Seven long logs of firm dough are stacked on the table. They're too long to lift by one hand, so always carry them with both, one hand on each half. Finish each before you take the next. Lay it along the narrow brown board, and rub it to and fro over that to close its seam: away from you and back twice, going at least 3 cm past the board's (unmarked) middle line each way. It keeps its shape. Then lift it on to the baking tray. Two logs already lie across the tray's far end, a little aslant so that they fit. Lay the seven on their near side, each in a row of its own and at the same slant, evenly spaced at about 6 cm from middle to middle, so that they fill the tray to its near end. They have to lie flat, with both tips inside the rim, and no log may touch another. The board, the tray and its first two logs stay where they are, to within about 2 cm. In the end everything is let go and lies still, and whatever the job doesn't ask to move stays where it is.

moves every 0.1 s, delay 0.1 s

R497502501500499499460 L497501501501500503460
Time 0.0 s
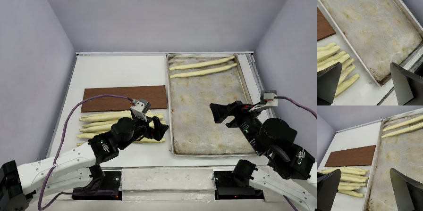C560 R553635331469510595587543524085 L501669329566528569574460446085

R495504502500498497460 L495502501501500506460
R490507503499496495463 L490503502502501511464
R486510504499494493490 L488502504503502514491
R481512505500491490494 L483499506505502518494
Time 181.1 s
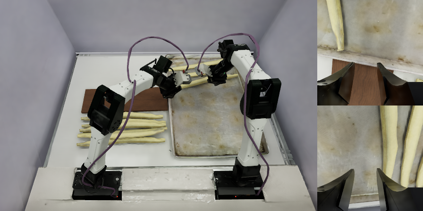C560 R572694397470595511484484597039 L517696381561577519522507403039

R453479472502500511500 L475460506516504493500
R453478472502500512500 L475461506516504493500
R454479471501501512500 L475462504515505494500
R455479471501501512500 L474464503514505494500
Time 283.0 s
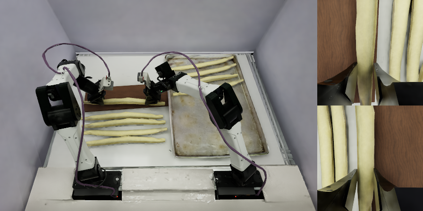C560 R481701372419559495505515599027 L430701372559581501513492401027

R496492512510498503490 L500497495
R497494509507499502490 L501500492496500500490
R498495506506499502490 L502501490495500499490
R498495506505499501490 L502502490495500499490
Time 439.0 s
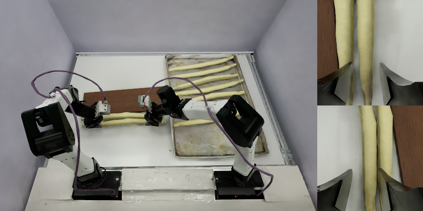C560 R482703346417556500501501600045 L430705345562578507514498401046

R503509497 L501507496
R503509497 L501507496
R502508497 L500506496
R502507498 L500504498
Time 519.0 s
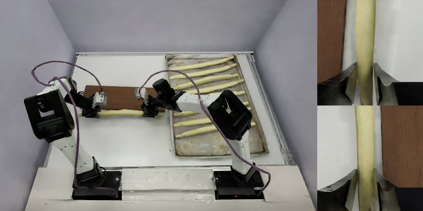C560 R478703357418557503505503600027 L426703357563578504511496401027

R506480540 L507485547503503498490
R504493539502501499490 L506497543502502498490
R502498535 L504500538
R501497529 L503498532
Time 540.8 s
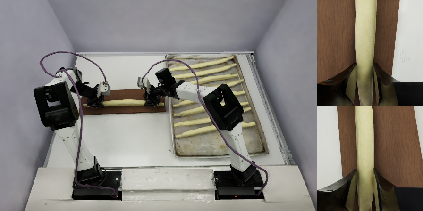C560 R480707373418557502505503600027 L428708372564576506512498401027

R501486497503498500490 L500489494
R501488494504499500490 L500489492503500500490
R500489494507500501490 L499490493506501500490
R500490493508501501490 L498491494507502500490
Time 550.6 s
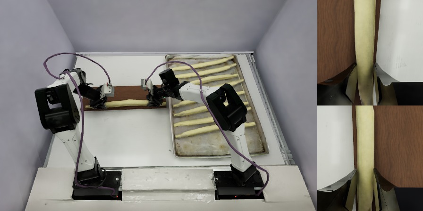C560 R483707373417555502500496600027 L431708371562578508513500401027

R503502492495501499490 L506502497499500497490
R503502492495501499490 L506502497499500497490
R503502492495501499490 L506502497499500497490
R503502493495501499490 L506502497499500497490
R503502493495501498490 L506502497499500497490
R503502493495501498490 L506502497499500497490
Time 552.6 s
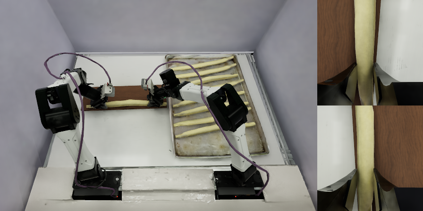C560 R484707372417556503502498600027 L432708371562578508512500401027

R500501497 L503502496498499498490
R500501497 L503502496498499498490
R500501497 L503502496498499498490
R500501497 L503502496498499498490
R499501497 L503502496498499498490
R499501497 L503502496498499498490
R498487499500499501504 L502493497499499498504
R497473500502499502500 L502484498500499498500
R497462500 L502475498
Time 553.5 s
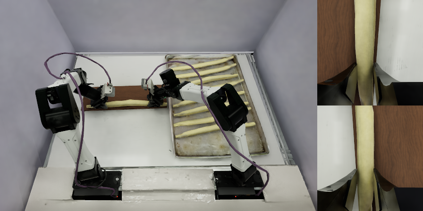C560 R485706372418556503503499600027 L432708371563578508512500401027

R496453502504498503500 L500466498
R490441505507496505500 L496453498
R487428507509495508500 L493440499501496500500
R490420506511494508500 L496431496501496500500
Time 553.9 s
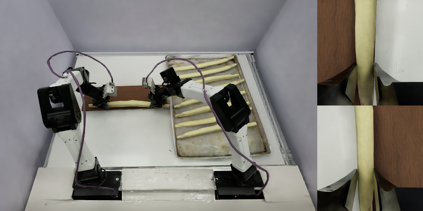C560 R488704370422562501507508599027 L436705370564577504509498400027

R493419505512493508500 L498427494502495501500
R503434500512492506500 L508435485501494502500
R512447495513490504500 L517444478500493502500
R515458494513490504500 L520454475499492502500
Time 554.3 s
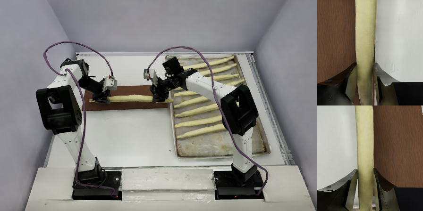C560 R492690369423564501510510599027 L440694371566575504507499400027

R519471492513488502500 L524466472498491501500
R521483491513487501500 L526475471498490501500
R523489493514487500500 L528480471498490501500
R525491494514486500500 L530480472498490501500
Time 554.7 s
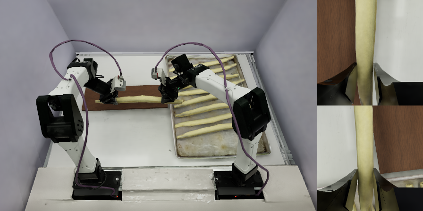C560 R504685363428569498510513599027 L452689365566575504507499400027

R525491496516486501500 L530478474498490501500
R524492498517486501500 L529478476498489501500
R524493499517485500500 L529479475498489500500
R525494500517485499500 L529479475498488500500
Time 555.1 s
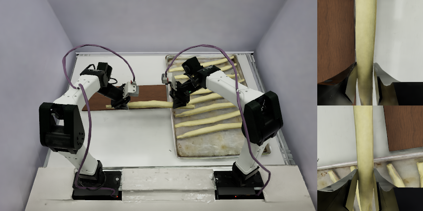C560 R517686357433574494509517598026 L465689358566575504508499400027

R524495502518484499500 L528479476498487500500
R526497503518484498500 L529479478499487500500
R527497504519484497500 L530480479499487500500
R527499505519484497500 L530480481499487499500
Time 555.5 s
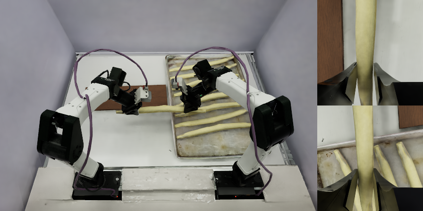C560 R530686351438578490508519598026 L478689351566575505510498400027

R527499506519484497500 L530480481499487499500
R528499508520483497500 L530480482499486499500
R527499510520483497500 L529480483499486498500
R528500511520482497500 L530480484499486498500
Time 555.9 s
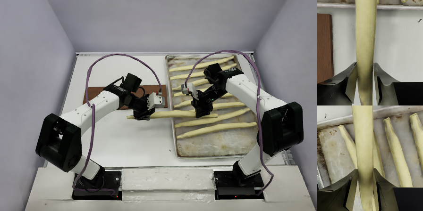C560 R543686344444582487507520598026 L491689344566575505510498401027

R528500512520482497500 L530480485499485498500
R529501513520482496500 L530480486499485498500
R530502514520482496500 L531480486499485497500
R531503514520482496500 L532481487499485497500
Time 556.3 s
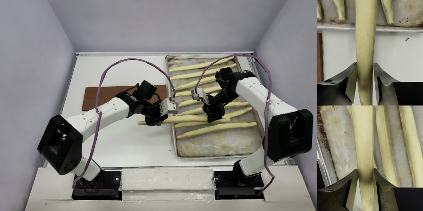C560 R556686338450585485505521598026 L504689337565576507512498401027

R532504516520481495500 L533481489499485497500
R534505517520482494500 L535482491499486496500
R536505519520481493500 L536480493499486496500
R536505520520481494500 L537478494499486496500
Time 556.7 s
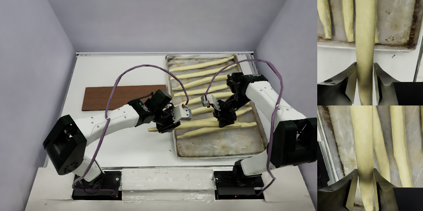C560 R568686332456588483503521598026 L516689330565575508515498401027

R538505520520481493500 L538477494500486497500
R538505520520480493500 L538477494500486496500
R538506520520480493500 L538476495500486496500
R539507521519480493500 L539479495500486495500
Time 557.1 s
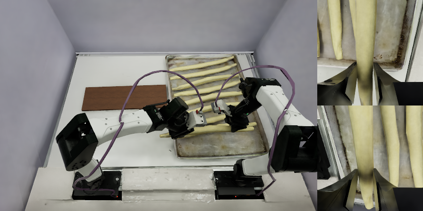C560 R581687327463591482502520598026 L529690324565576509517498401027

R540510521519480492500 L539481496500486495500
R539512522518480492500 L538482497500486494500
R533515524517480493500 L532487501500487494500
R527517529517481494500 L525489506501487494500
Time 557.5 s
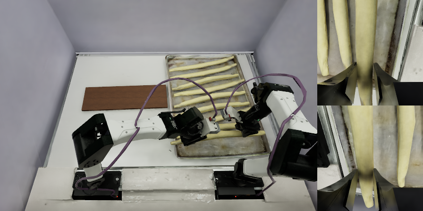C560 R592689322469594482500519598026 L540694317564576510519497402027

R519516533517481495500 L517487511502488494500
R514516535517482496500 L511487514503488494500
R510515536517483497500 L508486516503489494500
R509515536516483497500 L506487516503490494500
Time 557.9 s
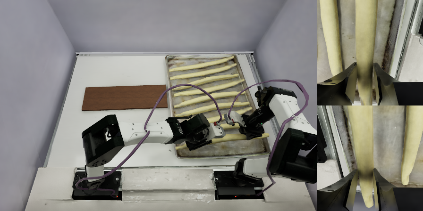C560 R596692320473594482498518598026 L545698315564576511522496402027

R508514535516484497500 L505487516502490494500
R507512536516484498500 L504485516502490494500
R506512535515484498500 L503484516502490494500
R506513535515484498500 L502485516502490494500
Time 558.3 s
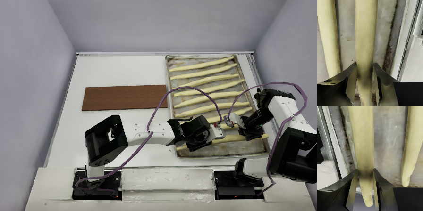C560 R597695320474595483498517598026 L546701315564576511522496402027

R505515535515484499500 L502487516502490494500
R505515535515484499500 L502487516502490494500
R505512536515484499500 L502484516502490494500
R505510536515484499500 L502481517502490494500
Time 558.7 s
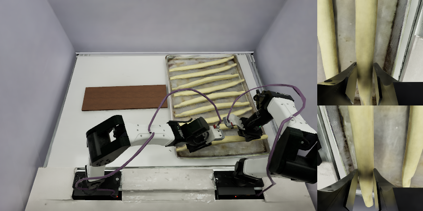C560 R597697320474595483498517599026 L546704314564576511522496402027

R505508536514484499500 L501479517502490495500
R505508535514484499500 L501478516502490495500
R505508535514484499500 L502478516502490495500
R505508535514484499500 L501478516502490495500
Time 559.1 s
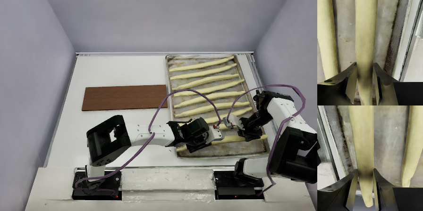C560 R598697320474595483497517599026 L546704314564576512522496403027

R505507534514485499500 L502479514501491495500
R506506532513487498500 L502479513501492495500
R506503528513489497500 L502479512501494495500
R507502525511491497500 L502480510501495495500
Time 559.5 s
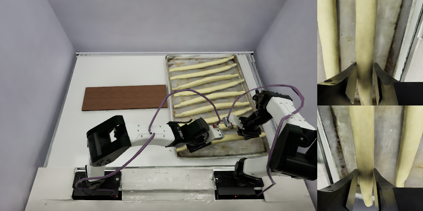C560 R597699323473595485492513599026 L546704315564576515526497403027

R506500520510493497500 L502481509501497496500
R506500515507495497500 L502485507501498497500
R505499510505497498500 L502492505
R504498505502499498500 L500499502
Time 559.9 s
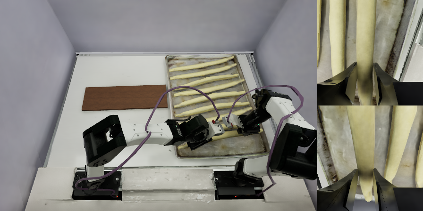C560 R598700328474596491485505599026 L547699318567572518530496405027

R503498500 L499504499
R502498498 L498506498501502502500
R502498498 L498506498501502502500
R502498498 L498506498501502502500
R502498498 L498506498501502502500
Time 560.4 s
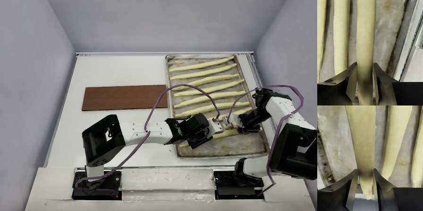C560 R598700329475597493484503599026 L548697318568571519531496405026

R501499497 L497506497500502502500
R501500497 L497506497500502503500
R500500496 L497507497500502503500
R500500497 L497506497500502503500
R500500497 L497506497500502503500
R504501498499500500506 L502506496500501503506
R508502499499498500500 L507507494500499503500
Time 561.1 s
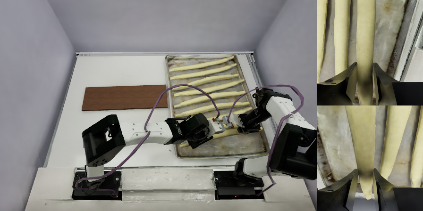C560 R599699329476597493484503599026 L548697319568571519531496405026

R507506499 L507511495
R505511500499497500500 L505517496
R503520499 L503526496
R502527499 L501534497
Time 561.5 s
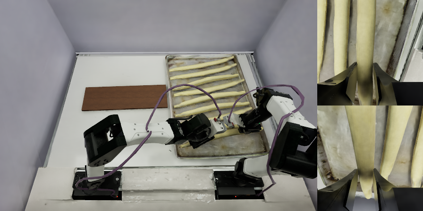C560 R600700330476597492483504598026 L549697319568571519532496405026

R501533497 L500539496
R500534496 L499542495
R500528497 L499536495
R500522497 L499530496
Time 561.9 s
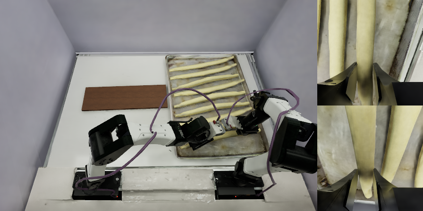C560 R600707330477597492483504598026 L550704319567572520532496405026

R499515497 L498523496
R499511496 L497519496
R498509496500499501520 L497518495500500502521
R498509496500499501520 L497517495500499502521
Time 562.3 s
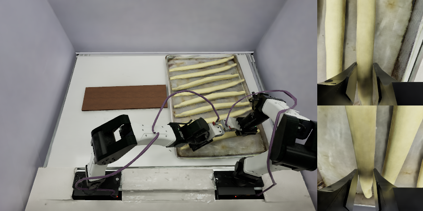C560 R601709330478597492482504598028 L550706319567571520532496405028

R497509497500500502517 L496518494499500502517
R493509498501500505500 L493521491498501504500
R492508499501501505500 L492522490497501505500
R493505500501501505500 L493519490497501505500
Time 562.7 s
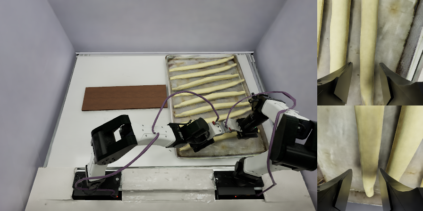C560 R602710329481598490481506598046 L550706320568569523533498406047

R494503502501501504500 L496514492497501504500
R496500503502501503500 L500502495498501501500
R497498503 L503490499500500498500
R499490502 L502480500
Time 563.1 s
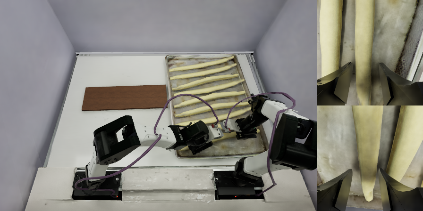C560 R601711329478597491481505598046 L549710318566572521532498405047

R499482501 L502473501
R500473501 L502464501
R500464503 L502454501
R500455503 L504441502500500496500
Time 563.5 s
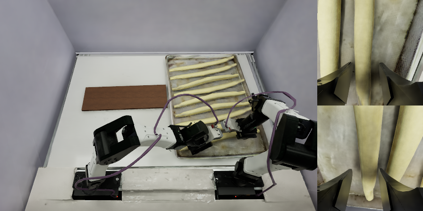C560 R601709329477597491481505598046 L548710318565573520532498405047

R499450500 L505434502500500496500
R498452496 L503438502500500497500
R498456494 L499447500
R497460492497500501500 L495456499
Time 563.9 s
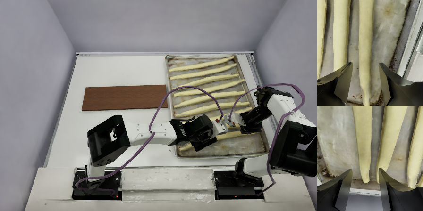C560 R601698332478597493481502598046 L551697319567572521532498405047

R497461492497500501500 L494461498499500501500
R498464493 L496460499
R498467493 L498457499
R498476492 L498462499
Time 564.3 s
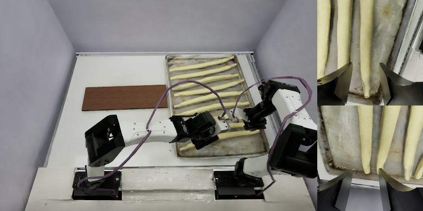C560 R601689332477597492481504598046 L550692319564574521532498405047

R498482493 L497468499
R498486495 L498472499
R499487497 L499474499500500497500
R500487498 L500473500500500496500
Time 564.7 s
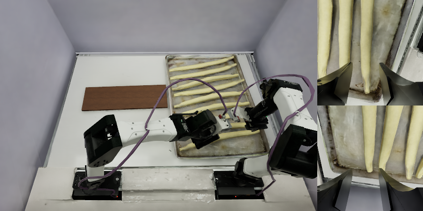C560 R601687330476597489481506598046 L549690318563575520533498405047

R500487499 L501473500500500496500
R500489499 L502474500501500495500
R500493499 L502481500500500496500
R500498499 L501492500
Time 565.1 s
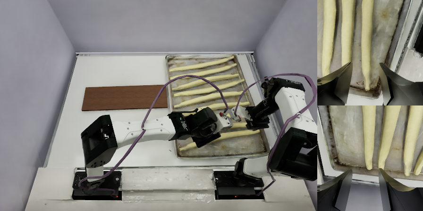C560 R601684330477597491481504598046 L549684319566573521532498405047

L500503499
L499508500
L499508500
L499508501
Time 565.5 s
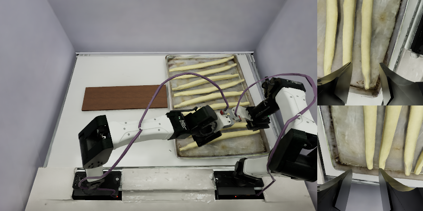C560 R600684330477597491481505598046 L550681318567571521532497405047

L500507501
L500507501
L500507500
L500507500
L500507500
L500506500
L500504500
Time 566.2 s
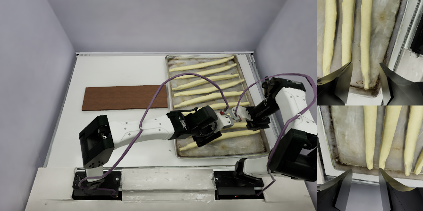C560 R600684330477597491481505598046 L550682318566572520532497405047

hold
hold
hold
hold
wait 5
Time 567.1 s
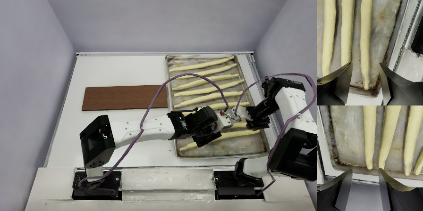C560 R601684330477597491481505598046 L550683318566572520532497405047

hold
hold
hold
hold
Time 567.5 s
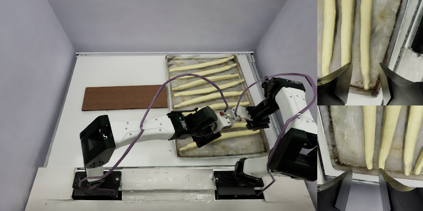C560 R601684330477597491481505598046 L549683318566573520532497405047

hold
hold
hold
hold
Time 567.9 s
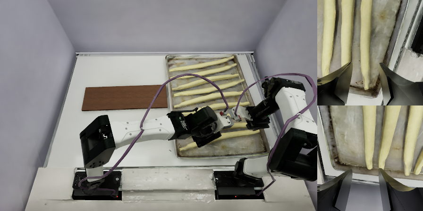C560 R601684330477597491481505598046 L550683318566572520532497405047

done
